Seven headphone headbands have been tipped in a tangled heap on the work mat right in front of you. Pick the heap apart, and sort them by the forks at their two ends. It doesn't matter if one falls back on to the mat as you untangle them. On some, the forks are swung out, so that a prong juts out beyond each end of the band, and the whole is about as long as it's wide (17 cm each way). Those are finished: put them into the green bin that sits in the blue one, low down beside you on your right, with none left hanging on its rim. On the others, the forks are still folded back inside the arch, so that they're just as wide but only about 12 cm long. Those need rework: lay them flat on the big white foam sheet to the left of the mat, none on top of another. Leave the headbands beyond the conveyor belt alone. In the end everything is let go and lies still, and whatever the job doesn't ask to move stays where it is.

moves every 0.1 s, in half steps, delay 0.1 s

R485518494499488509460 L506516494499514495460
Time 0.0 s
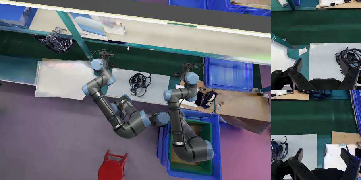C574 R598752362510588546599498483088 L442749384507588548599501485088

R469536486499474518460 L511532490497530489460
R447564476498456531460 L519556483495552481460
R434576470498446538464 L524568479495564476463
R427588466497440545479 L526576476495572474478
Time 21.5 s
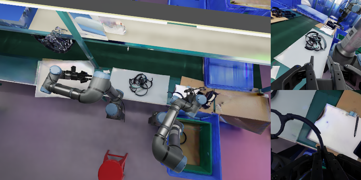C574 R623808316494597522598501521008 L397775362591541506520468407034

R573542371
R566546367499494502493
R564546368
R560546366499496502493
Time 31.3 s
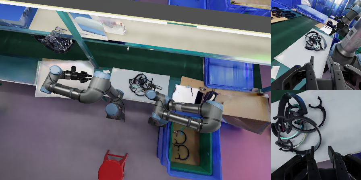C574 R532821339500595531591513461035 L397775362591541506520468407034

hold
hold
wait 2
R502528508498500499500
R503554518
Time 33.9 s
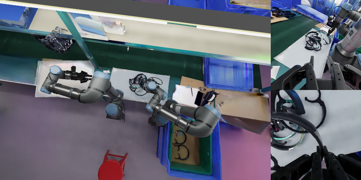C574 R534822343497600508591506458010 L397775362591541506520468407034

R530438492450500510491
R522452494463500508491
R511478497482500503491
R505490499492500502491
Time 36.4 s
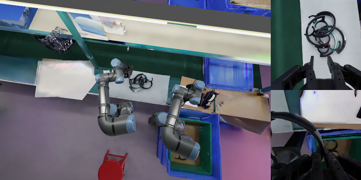C574 R626810309495597475598500481010 L490796381531594511477519405034

R571544368500490500491 L642544535521520535500
R567546366500490500491 L623562535518518532500
R565546366499490502491 L607576535516514528500
R561548364500490500491 L562582529508508514500
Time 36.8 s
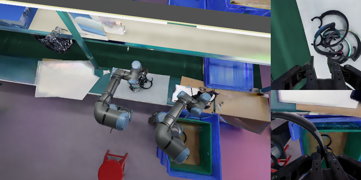C574 R639818285496597475599500487010 L514805387512597521461524411034

R558550365500488500491 L531572523504502505500
R555552363500488500491 L503542511
R551552363499490502491 L501520503
R547554361499490502491 L500500500
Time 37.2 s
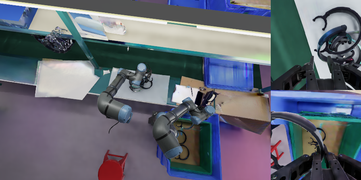C574 R650827261498597475600500494010 L520816391509597523458525413034

R545554360499490502491
R543556360500490500491
R541556359500490500491
R538556360500490500491
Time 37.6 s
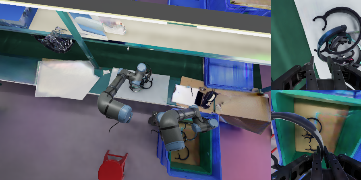C574 R658837235499597475600501500010 L520816391509597523458525412034

R538556360499490502491
R537560362500490500491
R539564363500490500491
R535576370500490500491
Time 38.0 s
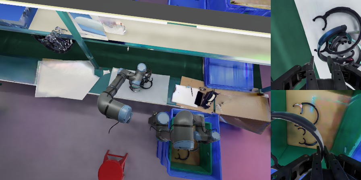C574 R665847210501597475600501507010 L520816391509597523458525412034

R535586377499490502491
R528606393499492502491
R526618404500492500491
R516636433
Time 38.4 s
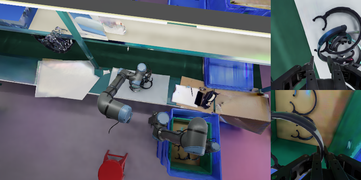C574 R672864188502597474599501513010 L520816391509597523458525413034

R512644452
R504654481
R501656491
R497648501
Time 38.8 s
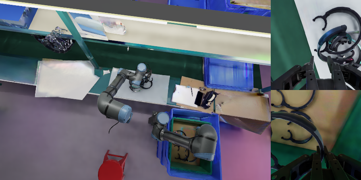C574 R674890180503597475599501514010 L520816391509597523458525413034

R500636500
R499604502
R497580501
R497556501
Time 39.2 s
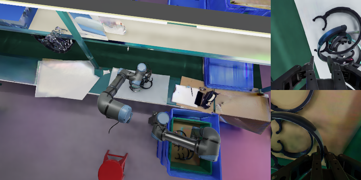C574 R674911180503597475599501514010 L520816391509597523458525412034

R500552500
R500532500500498500525
R500518500500498500525
R497504501500500500525
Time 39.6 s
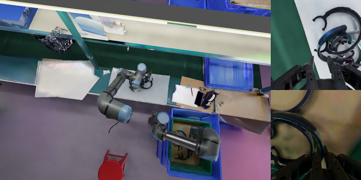C574 R674921180503597475599501515015 L520816391509597523458525412034

R497504501502500501514
hold
hold
hold
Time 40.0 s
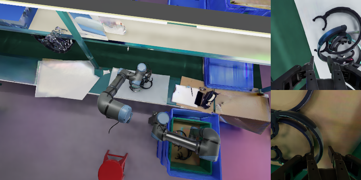C574 R674921180503597475599501515035 L520816391509597523458525412034

hold
R498470508 L505530508501502498500
R496438514 L510560515500502496500
R498390515 L510574518
R502366508 L507566516
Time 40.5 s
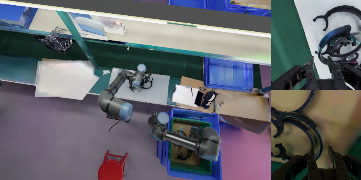C574 R673914182503597475599501515035 L521823393510597524458526413034

R502346504 L505556512
R502344501 L505556512
R500344507 L503536506500500500466
R502344513 L501520503500500500466
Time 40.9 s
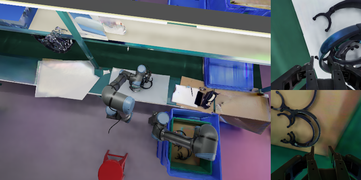C574 R673887183503597475599501515035 L522833395511597524458526413034

R499350537501500503500 L498504499500500500467
R498354555501498505500 L498502499500500500483
R496372586505498508500 L498502499500500500490
R494386601507496509500 L498502499500500500491
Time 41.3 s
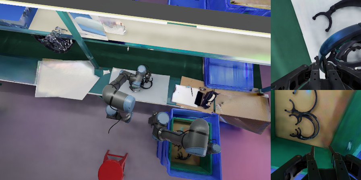C574 R673860190500597476599503515035 L522834396511597524458526413010

R492410625510496511500 L491488516503494490491
R493422635509496512500 L482476531505490480491
R492436644509496512500 L471470553507492483491
R493442647509496512500 L469474561509498493491
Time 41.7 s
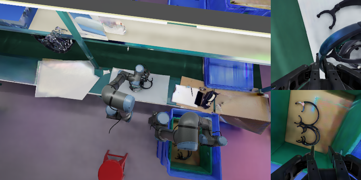C574 R671844212494598481598509518035 L520832399517595526464530412010

R490444647510496511500 L468484570509510517491
R490444647509496512500 L467492569507516532491
R487440645509496512500 L463492543502520548491
R485438644511496513500 L456484516500516551491
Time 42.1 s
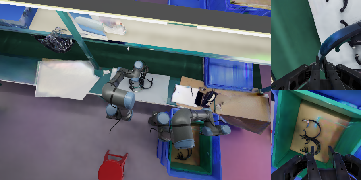C574 R669834239487598487596516521035 L514829411508595529455530416010

R480434641512496512500 L442466461498510559491
R475432641511496513500 L430454422496504565491
R472428639509494512500 L437452414496500558491
R468426637509496512500 L452464432497500545491
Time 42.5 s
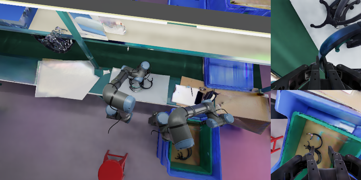C574 R665822264479597493594522525035 L503824403473592528443508418010

R464424632510496511500 L477480468498500522491
R460422632511496513500 L494490487502500508491
R455418629511494513500
R453416628511496513500
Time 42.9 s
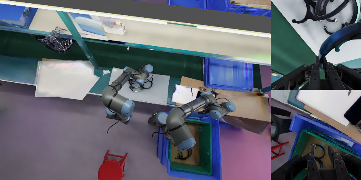C574 R659808289471596498592528529035 L498820397460588527442499418010

R452416625509496512500
R452416625509496512500
R450416624509496512500
R450418624511496513500
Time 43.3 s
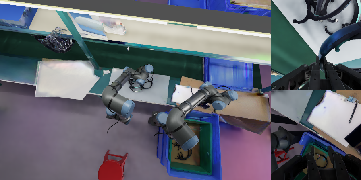C574 R650793311464593503588534533035 L499820397460588527442499418010

R446420624511496513500
R441420623511494513500
R423430615510494515500
R410438610511494516500
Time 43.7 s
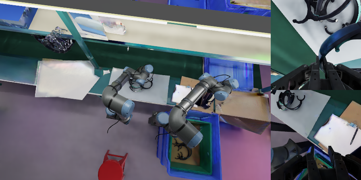C574 R640778334456589508584538538035 L499820397460587528442499418010

R384460592511496516500
R369472576513496517500
R354502544511494516500
R350518526511494516500
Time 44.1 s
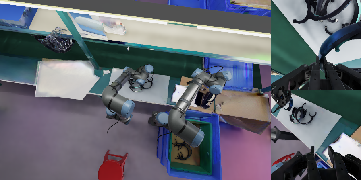C574 R619772350446584513579544543035 L499820397460587528442500418010

R347536503511496513500
R350540495511496513500
R354544488509496512500
R358542489509496512500
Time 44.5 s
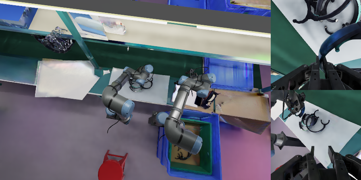C574 R591778351439578516573547549035 L499820397460587528442500418010

R388534490508496510500
R415526492507498509500
R458512496
R482504499
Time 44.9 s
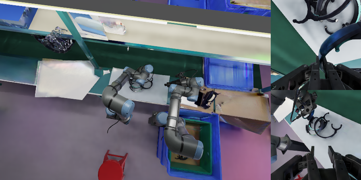C574 R572784349434573519570549552035 L499820397460587528442500418010

hold
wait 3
R477512512496500495500 L468500495
R455524522490502489500 L437498489500496500491
R419544536482504483500 L391498480499494502491
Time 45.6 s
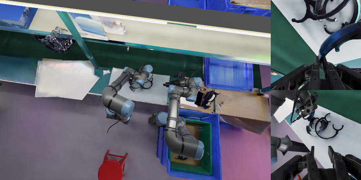C574 R569785351435574518570549551035 L496820396460587528443500418010

R403552543480506479500 L371498475499492502491
R385562550476508477500 L350498472499490502491
R384564552476508474500 L348498471502490501491
R384566552476508474500 L347498473502490501491
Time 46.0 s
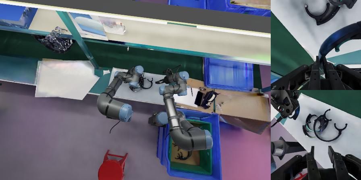C574 R551794359446584510578545542035 L472820392458587525447499415010

R386564551477506475500 L348500471502492501491
R387568550478508478500 L347498473499490502491
R387572547478508478500 L348498471499490502491
R400584536482506483500 L348498471499490502491
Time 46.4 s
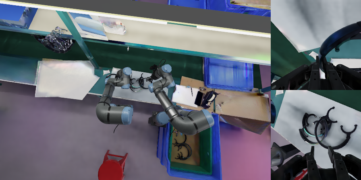C574 R530807368460592499587538532035 L444819387455587523452499412010

R415592527486504485500 L348500471502492501491
R446584510492502493500 L347500475502492501491
R465570500 L346500477500490500491
R489536496 L346504482499490502491
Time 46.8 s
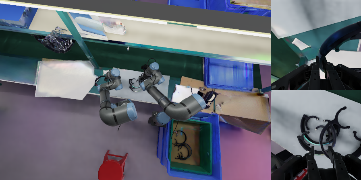C574 R516822372467594493590533527035 L416819382453586521458499409010

R495516497 L346506486499490502491
L345512495502490501491
L344510501500490500491
L346516514502490501491
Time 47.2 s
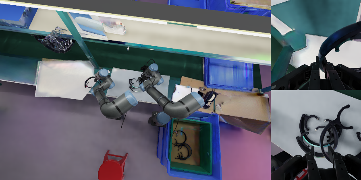C574 R515825372467594493590534527035 L388820380452586518464499407010

L348518522499492502491
L352528531502492501491
L351532536499492502491
L383562529502492501491
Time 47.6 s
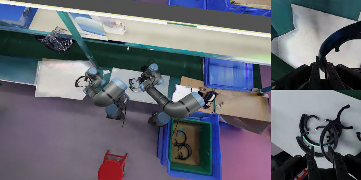C574 R515825372467594493590534527035 L360824384450585515469499405010

L415588522500494500491
L463594508
L483578506
L498558499
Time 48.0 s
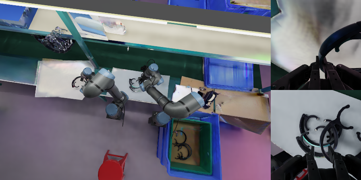C574 R515825372467594493590534527035 L346838387449585514472499404010

L500554500
L500534500500500500525
L500520500500500500525
L500504500500500500525
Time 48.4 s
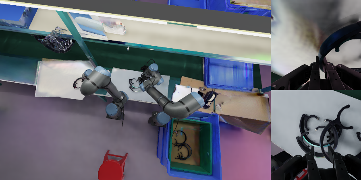C574 R515825372467594493590534527035 L346846387449585514472499404015

L501504498500500500514
hold
hold
hold
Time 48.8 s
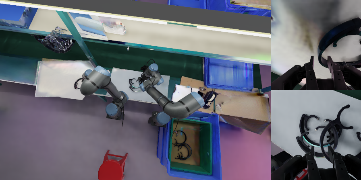C574 R515825372467594493590534527035 L346846387449585514472499404035

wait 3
R497524498503502499500 L516472496
R492548498504504500500 L533444491
R489562496 L560402484498498496500
R485558498 L577382480498496492500
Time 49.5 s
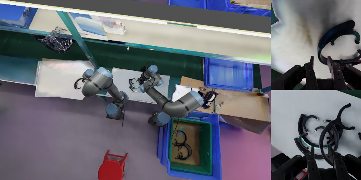C574 R514830372467594495591533526035 L350840386449585514472499404035

R485550498 L593368476494488478500
R485548498 L598370476493482468500
R490532497500500500466 L602372476489476456500
R494518499500500500466 L605374476489476452500
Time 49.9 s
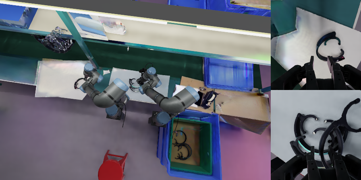C574 R512839371467594495591533526034 L367818382462592506480498402035

R498504499500500500467 L615384477486472448500
R500502500500502500483 L624392478488472446500
R500502500500500500488 L638412482486472445500
R500502500500500500488 L645424483486472445500
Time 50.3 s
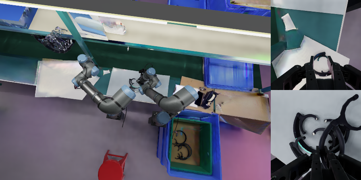C574 R511840371467594496591533526012 L388798377495600494496494400035

R500474493500500500488 L654446486485472447500
R497446485 L658456488485472447500
R503420472501500494490 L663472491486472448500
R509418466503500488490 L665476492486472448500
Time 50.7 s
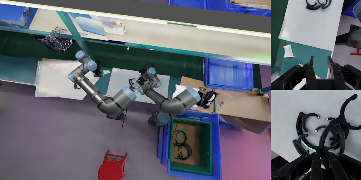C574 R511835369467594495591533526012 L416788374531594487510483402035

R535424449505500468490 L662484493488472449500
R555434437507500453490 L657484493487474451500
R556452440507500453490 L624488494490480462500
R544466456506500462490 L595490496492486470500
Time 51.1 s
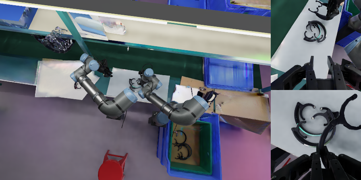C574 R518822359488599498596512527012 L445785373561578488519471406035

R522484478504502481490 L548496498496492486500
R508492491502500492490 L522498499499496495500
hold
hold
